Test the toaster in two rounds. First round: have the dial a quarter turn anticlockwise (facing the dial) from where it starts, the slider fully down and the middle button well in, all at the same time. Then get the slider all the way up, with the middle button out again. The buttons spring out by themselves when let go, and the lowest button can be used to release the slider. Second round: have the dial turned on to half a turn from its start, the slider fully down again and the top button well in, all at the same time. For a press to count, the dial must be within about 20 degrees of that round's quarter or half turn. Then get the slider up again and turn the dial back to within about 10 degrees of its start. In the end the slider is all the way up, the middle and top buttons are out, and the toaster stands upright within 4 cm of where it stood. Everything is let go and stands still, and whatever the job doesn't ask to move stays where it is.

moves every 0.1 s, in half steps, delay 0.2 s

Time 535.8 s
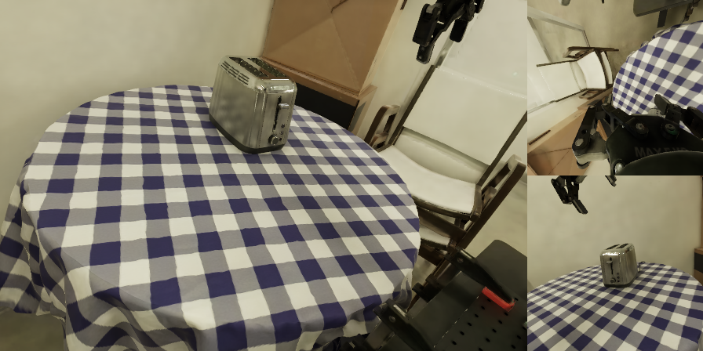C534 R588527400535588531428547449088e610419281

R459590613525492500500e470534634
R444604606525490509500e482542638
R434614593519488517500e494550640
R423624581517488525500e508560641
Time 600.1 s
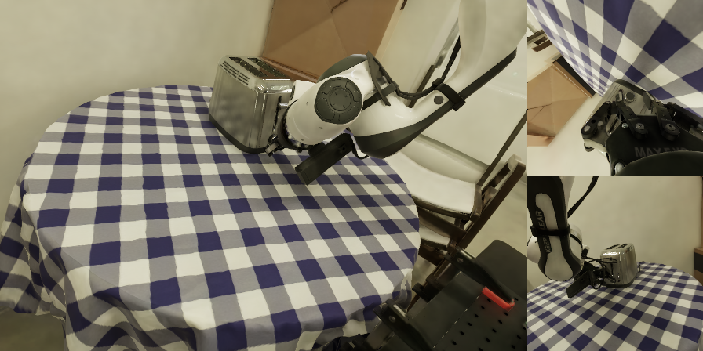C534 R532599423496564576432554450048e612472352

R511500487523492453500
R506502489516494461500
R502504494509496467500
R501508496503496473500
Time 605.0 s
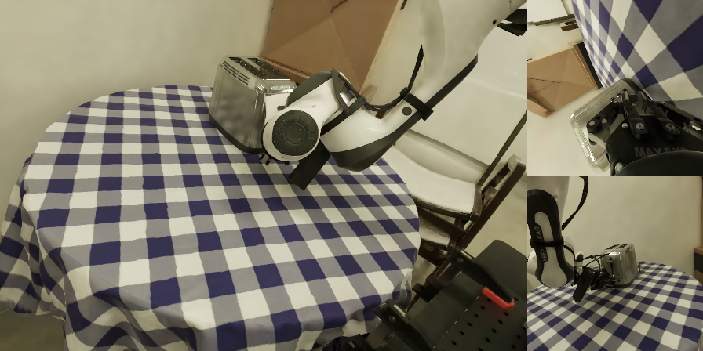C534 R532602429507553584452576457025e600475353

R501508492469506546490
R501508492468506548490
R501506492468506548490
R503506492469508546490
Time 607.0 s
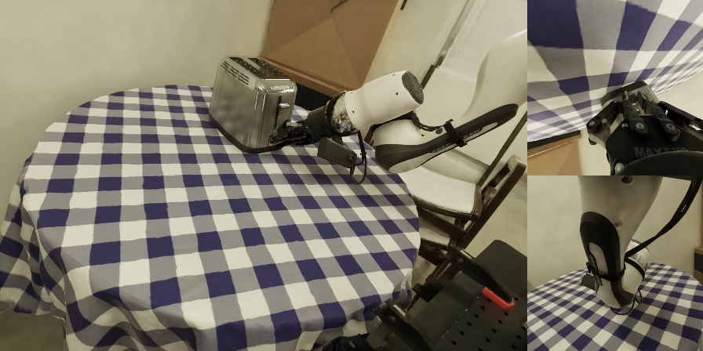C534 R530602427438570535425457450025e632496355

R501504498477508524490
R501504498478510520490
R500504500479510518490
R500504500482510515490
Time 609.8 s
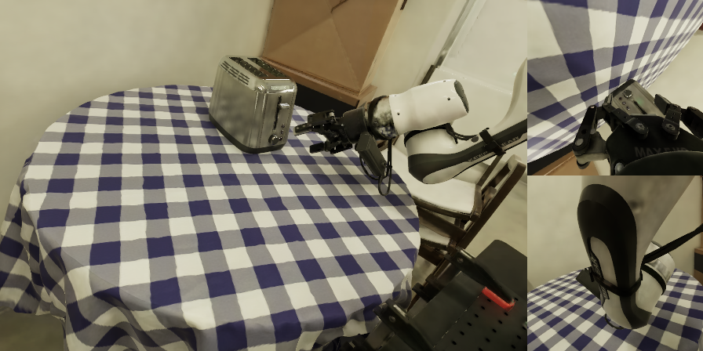C534 R542593418426562527433437461088e643492350

R495504502
R497502503
R497502503
R497502503
R497502503
R497502503
R497502503
R497502503
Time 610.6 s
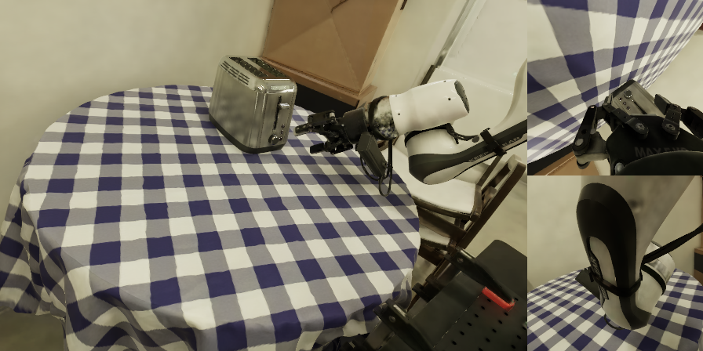C534 R543593417426562527433437461088e643492350

R496502505
R496500505
R498500506
R499498504
hold
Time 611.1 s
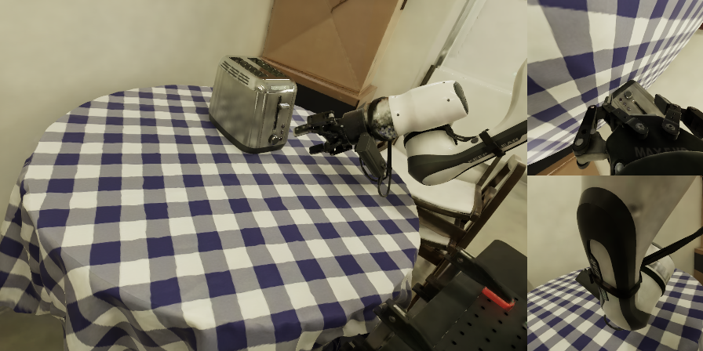C534 R542594417426562527433437462088e643492350

hold
hold
hold
hold
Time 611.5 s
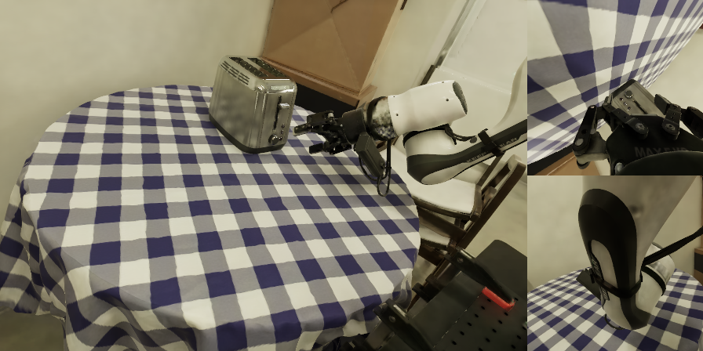C534 R542594418426562527433437462088e643493350

done
